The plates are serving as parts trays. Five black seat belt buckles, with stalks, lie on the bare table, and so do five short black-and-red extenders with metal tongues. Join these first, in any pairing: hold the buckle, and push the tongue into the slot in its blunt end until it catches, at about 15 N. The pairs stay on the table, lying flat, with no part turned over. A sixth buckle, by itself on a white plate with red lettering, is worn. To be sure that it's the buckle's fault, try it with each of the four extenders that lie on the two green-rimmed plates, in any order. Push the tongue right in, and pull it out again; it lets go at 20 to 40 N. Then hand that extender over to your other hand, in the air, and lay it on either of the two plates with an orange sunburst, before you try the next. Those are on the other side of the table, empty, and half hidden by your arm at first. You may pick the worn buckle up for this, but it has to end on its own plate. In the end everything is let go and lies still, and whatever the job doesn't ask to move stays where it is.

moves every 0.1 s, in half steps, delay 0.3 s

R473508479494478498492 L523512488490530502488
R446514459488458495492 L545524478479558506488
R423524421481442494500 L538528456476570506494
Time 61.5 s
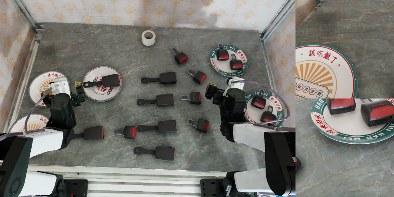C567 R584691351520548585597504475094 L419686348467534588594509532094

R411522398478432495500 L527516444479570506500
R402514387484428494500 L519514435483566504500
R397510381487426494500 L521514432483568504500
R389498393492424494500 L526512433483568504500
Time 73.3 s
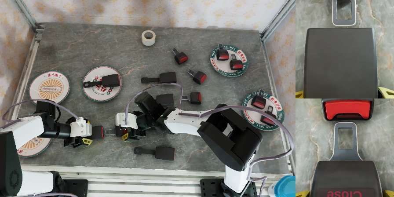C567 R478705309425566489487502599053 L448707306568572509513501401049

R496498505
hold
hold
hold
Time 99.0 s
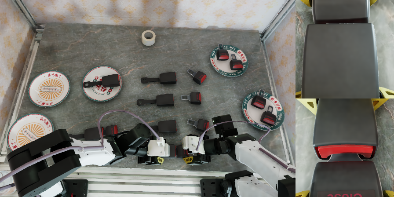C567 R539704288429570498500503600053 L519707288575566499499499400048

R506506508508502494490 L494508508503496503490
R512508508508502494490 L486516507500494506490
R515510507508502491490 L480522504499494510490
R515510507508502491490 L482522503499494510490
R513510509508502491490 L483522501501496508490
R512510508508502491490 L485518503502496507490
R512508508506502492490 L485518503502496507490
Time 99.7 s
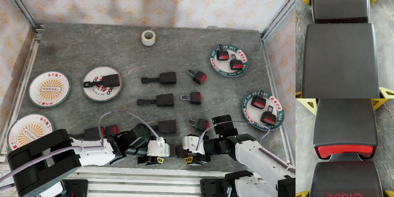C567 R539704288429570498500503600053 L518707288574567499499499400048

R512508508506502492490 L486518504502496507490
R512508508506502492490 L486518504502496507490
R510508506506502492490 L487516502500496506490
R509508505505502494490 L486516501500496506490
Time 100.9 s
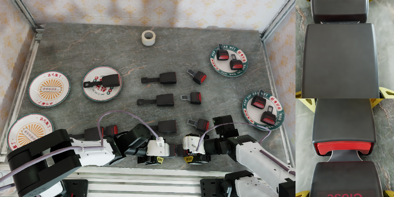C567 R539704289429571501500499600053 L518708289575567501501501400048

R507508498 L487516494496500507490
R507508498497502495490 L487516494496500507490
R507508498 L487516494496500507490
R498500499499500502490 L501498498501502498490
R490494499502498507490 L516480503503502490490
R490494499500498506534 L516480503503502490522
R493494499500498506534 L516480503504502493522
R491494498498498506528 L517480501502502491519
R487490497498498512500 L519478503503502490500
R484488494498496512500 L519478503503504490500
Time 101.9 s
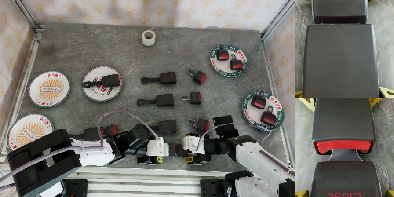C567 R540704289430572502500498600071 L518708289574567502501501400059

R484486494498496512500 L519478503503502490500
R484486494498496512500 L519478503503502490500
R489460472491490511500 L504466493498506499500
R495434451485484508500 L486456483492510509500
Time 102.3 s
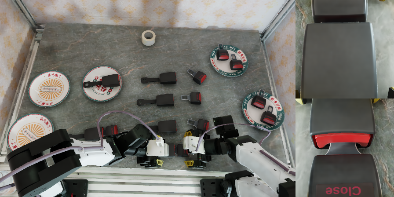C567 R540705289432573503501497600085 L518708289575567502501501400069

R514412480498486506500 L470420474496518505500
R531400519510490503500 L462392470501524496500
R570426557507512501500 L434414510501514496500
R597454572498528499500 L410452547497502500500
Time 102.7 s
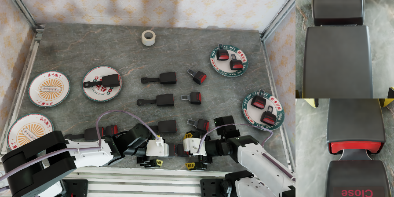C567 R540701287430571499498498600085 L517704288574567501500501400069

R612478575492536501500 L436490593494490508500
R611488576492536501500 L479504611491488508500
R595490570497532500500 L533500599495496503500
R580494566500528500500 L561494586497502497500
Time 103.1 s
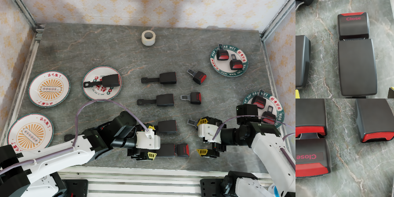C567 R553690300432572514512492599085 L509689296578562505501506400069

R538510530492514503500 L544518538493506502500
R507522504489504504500 L524538502488508505500
R494516495492500503500 L508536488488508505500
R495508496493500502500 L508520488492508503500
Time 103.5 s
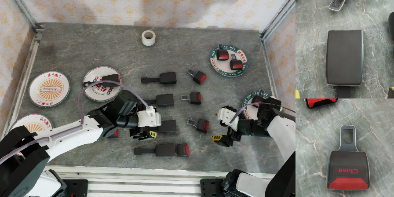C567 R568691311435572525531495595085 L512690313576564509507506400069

R495506493493500502500 L508504491494506500500
R495506493492500503500 L508500491496506499500
R495506493492500503500 L506500492496506499500
R495506493493500502500 L506500492496506499500
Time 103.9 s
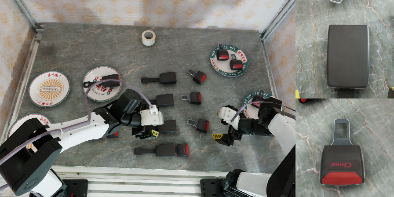C567 R569692311435572525532497595085 L512695314574567507507503400069

R495504493493500502500 L506500492496506499500
R497502495 L505502494496504499500
R497502495 L501504496
R497500495 L498504496
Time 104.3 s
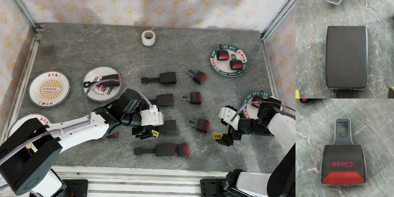C567 R569693311434572524532498595085 L513694313575566506506502400069

R498500496
R498498496
R498498496
hold
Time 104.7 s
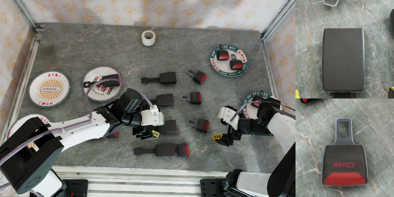C567 R569693311434572523532499595085 L513695313575566504504501400069

hold
hold
hold
hold
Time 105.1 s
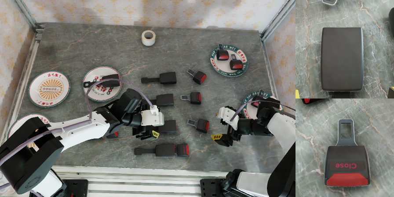C567 R569693311434571522533500595085 L513695312575566504504500400069

hold
R501504511504500498500 L506500505503500500500
R502508520507502498500 L513502509504500498500
R497514519507500498500 L515510507
R496520517507498498500 L516518503503500500500
R502520528510502498500 L519508511507498495500
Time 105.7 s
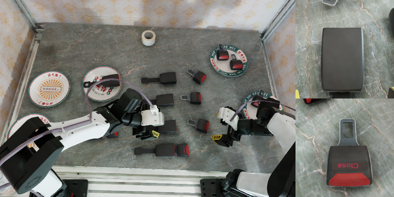C567 R568693310434572522532501595085 L514695313575566504504500400069

R507520541514506496500 L526496519511496491500
R497532534513506498500 L533506517511496491500
R481546526510502498500 L538522514508496494500
R471552509504500501500 L539536507505498497500
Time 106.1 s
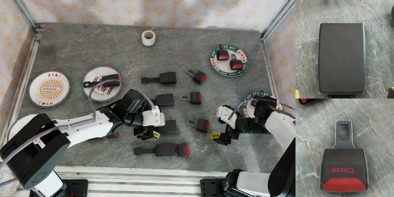C567 R568695313434572522532500595085 L514698313574567502504499400069

R472550508504500501500 L533540504503496500500
R481538507504500501500 L526530506503494500500
R485530503503498500500 L520520507503494500500
R492518506 L515508510504494498500
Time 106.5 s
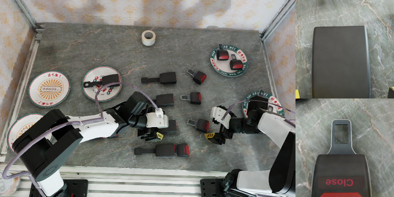C567 R565700314434572522532500595085 L518703313575566501502500400069

R498512506 L512500510504494498500
R502508507506500500500 L509496511505494497500
R500508506 L508498509504494498500
R500508506 L508498509504492498500
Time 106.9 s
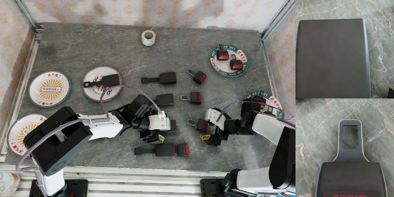C567 R561704313433572519530502595085 L520708312574567500500499400069

R500508506506500500500 L508500509504492498500
R502506504 L505500507501494498500
R500504503 L502502504
hold
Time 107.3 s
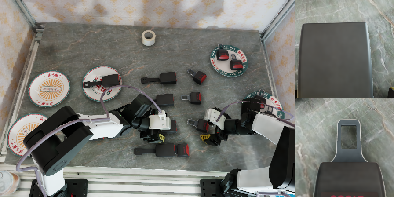C567 R561705313434572520530502595085 L521707312574567501501500400069

hold
hold
hold
L497502497
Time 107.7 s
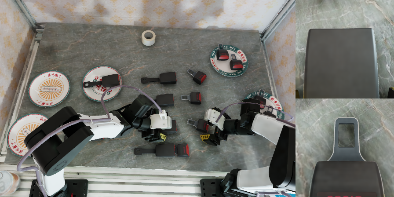C567 R562705314434572521530500595085 L522707313575566503503501400069

L497502497
L497502497
L497502497
L497502497
R498500499499500502460 L497502497500500500460
R498500499500500503460 L497502497500500500460
R500498500502500501460 L497502497500500500460
R500498500502500501460 L497502497500500500460
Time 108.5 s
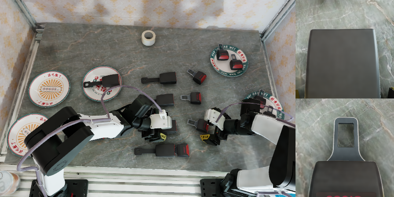C567 R562706314434572521530500595076 L522707313575566503504501400059

R498498499502500501460 L497502497500500500460
R498498499502500501460 L497502497500500500460
R491484489500484500490 L497502497
R484468479498470499490 L497502497
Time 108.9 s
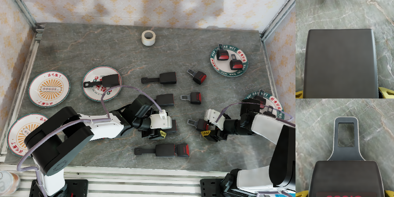C567 R561706313434572521530500595053 L522707313575566503504501400049

R475462489500456497490 L497502497
R469456508504448495490 L497502497
R471472525510452495490 L497502497
R474486530511460493490 L497502497
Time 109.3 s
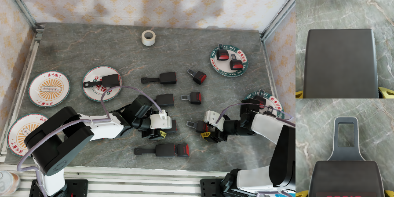C567 R560704312432572516524500597053 L522707313575566504504501400049

R480512502500474497490 L497502497
R487526478488484498490 L497502497
R495522475487492497490 L497502497
R499512483490494497490 L498502499
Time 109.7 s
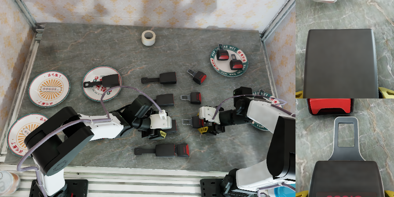C567 R555701316430571506503495600053 L522707313575566504504501400049

R500506487494494498490
R502504488495496496490
R501502490495496496490
R501502490495496496490
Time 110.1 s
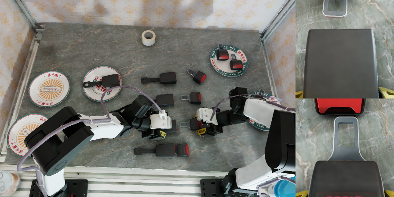C567 R554704315430571500498498600053 L522707313575566504504501400049

R501502490495496496490 L498502499
R501500493495498496490
R501500496
hold
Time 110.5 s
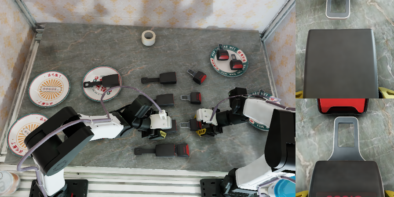C567 R553704314430571499497498600053 L522707313575566504504501400049

hold
R502498504
R500498506
R500498506
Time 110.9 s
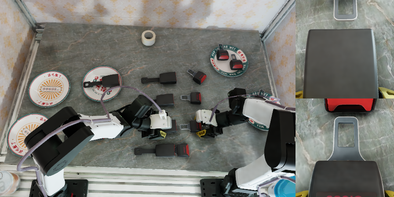C567 R554704313431572497496500600053 L522707313575566504504501400049

R500498506
R500498506
R500498506
R495500512503502500490
R489502517501506498490
R486504514
R486506514503504497490
R488506511
R492506506504502498490
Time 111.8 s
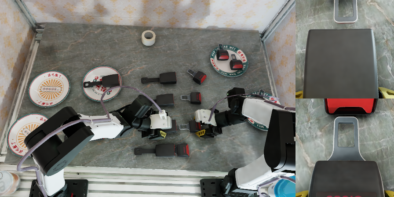C567 R552704313431572496496502600053 L522707313575566504504501400049

R495504506
R499504504
R499504504
R500504506
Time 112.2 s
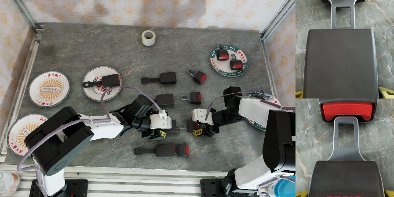C567 R550705313432573495496502600053 L522707313575566504504501400049

R502504504
R502504504
R500504503
hold
